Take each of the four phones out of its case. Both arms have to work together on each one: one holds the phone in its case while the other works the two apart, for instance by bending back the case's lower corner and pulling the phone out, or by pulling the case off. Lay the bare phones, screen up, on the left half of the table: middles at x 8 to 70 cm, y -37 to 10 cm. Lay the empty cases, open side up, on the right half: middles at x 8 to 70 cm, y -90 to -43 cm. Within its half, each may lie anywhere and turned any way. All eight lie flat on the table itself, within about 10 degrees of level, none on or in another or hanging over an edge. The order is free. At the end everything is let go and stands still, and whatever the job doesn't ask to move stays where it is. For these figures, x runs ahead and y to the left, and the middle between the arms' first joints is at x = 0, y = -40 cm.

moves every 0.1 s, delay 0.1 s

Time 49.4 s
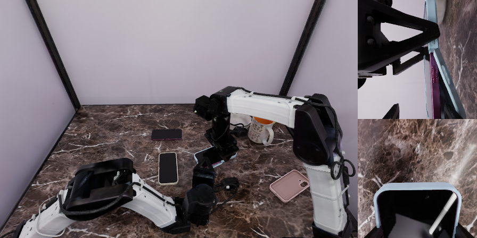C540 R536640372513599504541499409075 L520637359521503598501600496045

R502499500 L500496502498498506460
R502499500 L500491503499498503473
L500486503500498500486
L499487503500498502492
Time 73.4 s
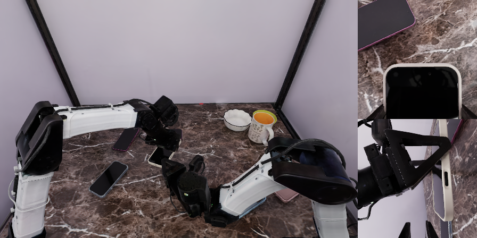C540 R484629355452512587513599494016 L487641382525591533589491456075

R498506504500500500495
R498507504
R498507504
R498506504
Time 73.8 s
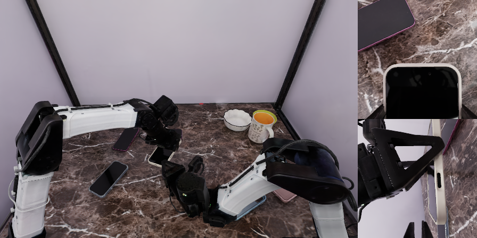C540 R484632356452512587514599494010 L487641382525591533589491456075

R498504503
R499502502
hold
hold
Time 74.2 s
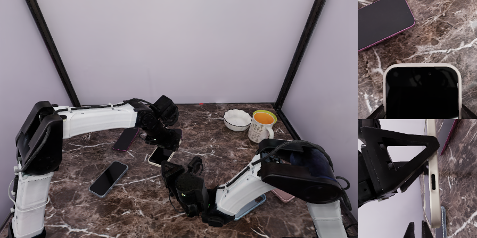C540 R483633357452513587514599493010 L487641382525591533589491456075

hold
hold
hold
hold
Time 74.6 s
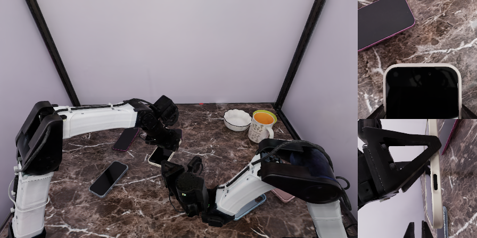C540 R483633357452512587513599494010 L487641382525591533589491456075

hold
R500501501
R499501501
hold
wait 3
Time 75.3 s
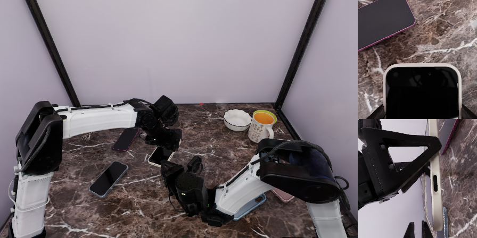C540 R483633358452512587513599494010 L487641382525591533589491456075

R500500500500501499540
R500500500500501499540
R500500500500501499536
R503507499499500497512 L502499499
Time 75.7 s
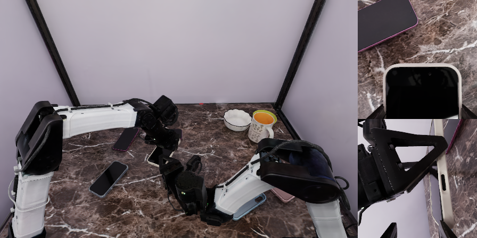C540 R482631358452510587511599495050 L486641383524591533590492457075

R503508499499500496507 L503499499
R503508499499500497500 L503499499
R503507499499500497500 L503499499
R503506499 L503499499
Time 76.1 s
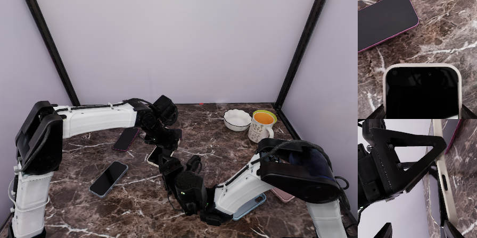C540 R482632358452511587512599494059 L486641383524591533590492457075

R502505502 L503499499
R500504504499500500500 L502499500
R496502508 L502499500
R494502513
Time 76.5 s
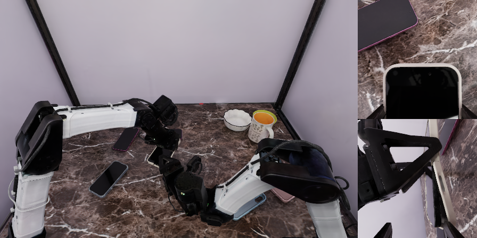C540 R482633358452512587514599494059 L486641383525591533590491457075

R493503515
R491500516
R492497511498500505485
R494495506496500506485
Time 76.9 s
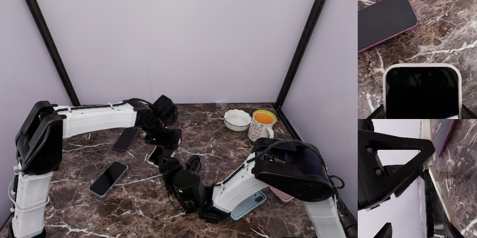C540 R482636361453514587516598493055 L486641383525591533590491457075

R496495504494501507472
R496494503493501508481
R495490503495501508462
R494486503497501509473
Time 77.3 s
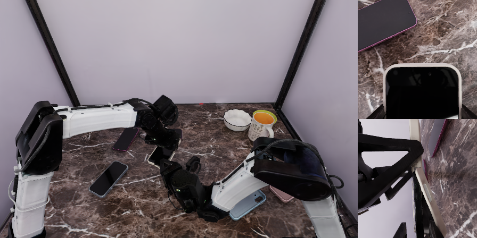C540 R482639361454519587517598488020 L487641383525591533590491457075

R494482503499500509487
R495483503499500508493
R495483503499500508493
R495484503499500508493
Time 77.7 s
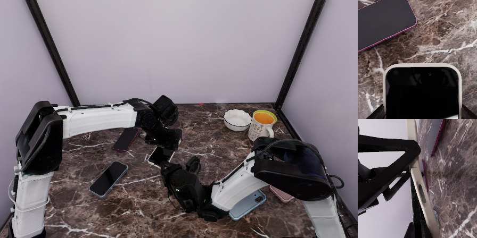C540 R482639361454519586516598487009 L486641383525591533590491457075

R496479500498499509493
R498474498497497509493
R498472497496496509493
R498471496497496509493
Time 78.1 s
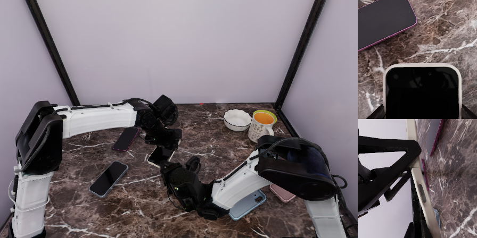C540 R482637361453521586514598484009 L486641382525591532590491457075

R498479495498496506493
R498493494500497502494 L499502501
R497496494501497501494 L497503500
R498495495502497501494 L498503500
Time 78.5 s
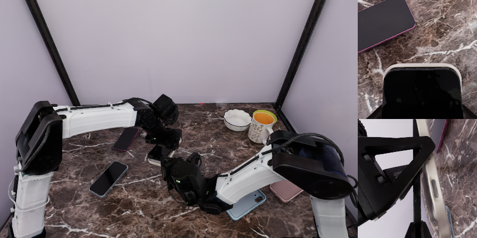C540 R482632361451521585508598480008 L487640383526591533590490457075

R498495496502497501494 L497503499
R498494496502497501494 L498503499
R498494495502497501494 L498503499
R498495496502498501494 L498503499
R499495498 L498503499
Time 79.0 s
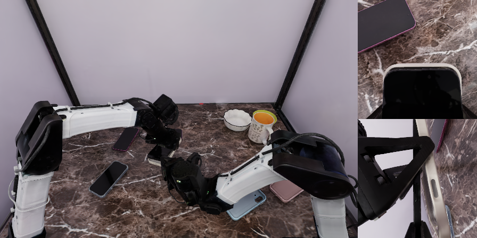C540 R482632361451521584508598480008 L487640383526591533590490457075

R498495499 L498503499
R498495499 L498503499
R498495499 L498503499
R498495499 L498503499
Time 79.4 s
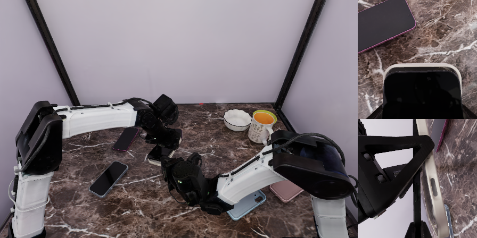C540 R482632361450521584509598481008 L487640383526591534590490457075

R499495500 L498503499
R499496500 L498502498
R500496500 L499502498
R500497500 L499501498
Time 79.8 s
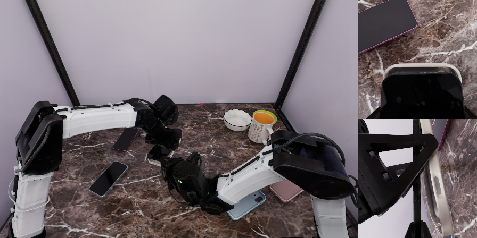C540 R482631361449520583508598481008 L487641383525591534590491457075

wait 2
R500497497500499500494 L500501500
R500495493 L501501501
R497492486500497500494 L503501506
R495491479500497500494 L505502510
R491494472 L508502516
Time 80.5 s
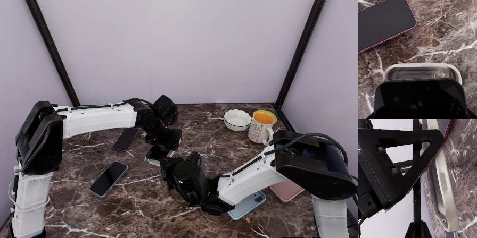C540 R481629359448519583507598482008 L487640383525591534590491457075

R488499467 L511504522
R486503465498500497494 L511508524
R486504467498501497494 L509510524
R488503475498503498494 L507509521
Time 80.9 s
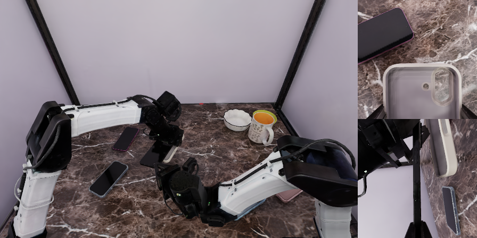C540 R477626348444517581507598484008 L491640388527590534589490456075

R492506483498505498494 L505508519
R501514495498505494494 L505510514499501503490
R506520501499503492494 L506512512499502504490
R511528503500498487494 L514517504500506506490
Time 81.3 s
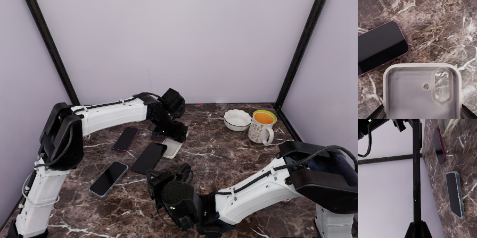C540 R473623341442516580505599484008 L495640393529589534588489454075

R514533501501494483494 L522520499501509507490
R517538499502489479494 L529524493501512509490
R518534499503485478494 L536525487502515510490
R517530499503483478494 L533528489502514509490
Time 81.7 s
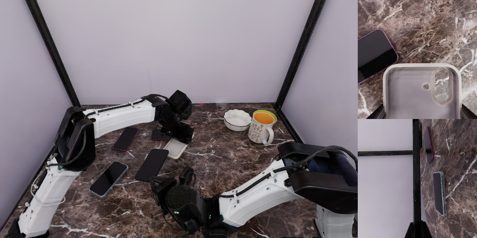C540 R476631339439523576518597486008 L502643393529590533584492447075

R517528500503482478494 L526532494502512509490
R515531498503482478494 L513533502502507508490
R516536496503482477494 L506532508501503507490
R513541497503486480494 L500528509501500506490
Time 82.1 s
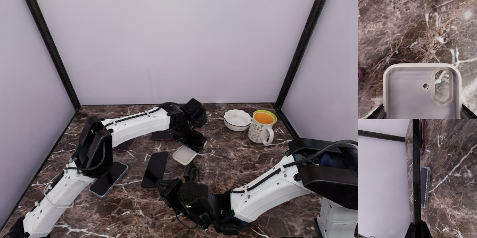C540 R480636338430532564537593495008 L513652390530591530576497435075

R511542499502490484494 L500521509501499505490
R509538501501494488494 L498516508501499504490
R507536502500496491494 L498513508502499504490
R507534504499498492494 L496513506501498504490
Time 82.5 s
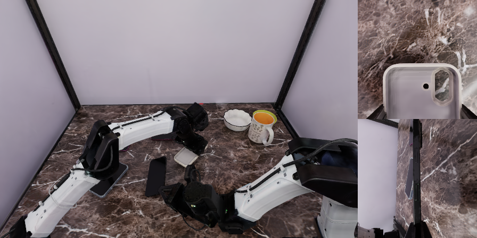C540 R481642336427536558545589501008 L514655391529591530576497435075

R507532505499500493494 L496513507501498504490
R507529506499501495494 L496514507501498504490
R507529507499502495494 L496515507501498504490
R508530507499502495494 L495516506501498504490
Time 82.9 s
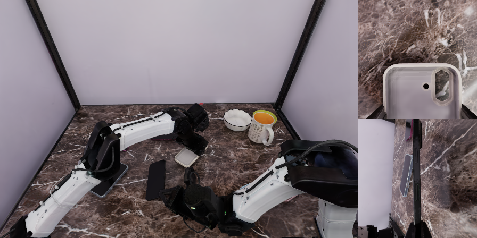C540 R481645335426538556547588502008 L515656391529591530575497434075

R508530507499502495494 L496515507501498504490
R508527507499502495494 L496514507501498503490
R509524507499502495494 L496513507501498503490
R509521507499502495494 L495512506501498503490
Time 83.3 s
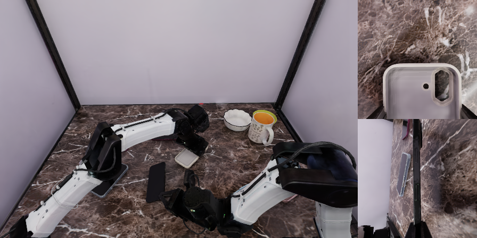C540 R481648335426538556547588502008 L515657392529591530575497434075

R509520507499503495494 L495511506501498503490
R509520507499503495494 L495511506501498503490
R509520508499503495494 L495511506501498503490
R508519507499502495494 L495510506501498503490
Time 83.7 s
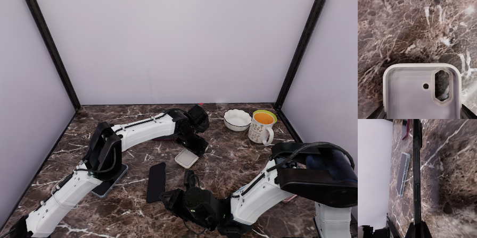C540 R482649335427538556548588502008 L515658392529591530575498434075

R506513505499502496494 L496507506501498502490
R503505502 L498500505
L499497503
L499498501
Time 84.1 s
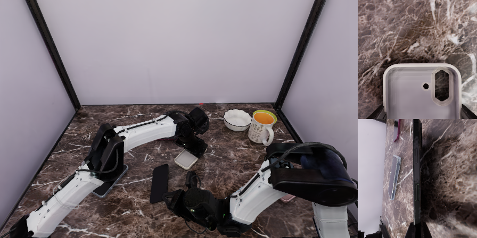C540 R483653337429541557551586501008 L514661393526591531576500435075

hold
hold
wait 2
R501501501497502499514 L499499499500500500519
R501502501494503498500 L499499499500500500519
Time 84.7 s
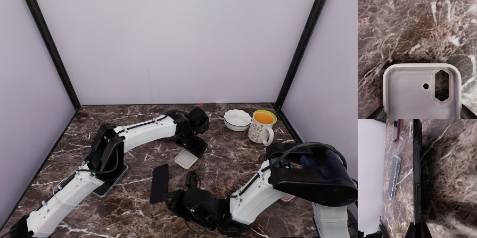C540 R484653337429542557551586501008 L514660393526591531576500435076

R501503502489504497500 L497490497500500500517
R500501502486506497493 L495481494
R498496502486506498500 L491467490
R499497502486505499504 L489450488
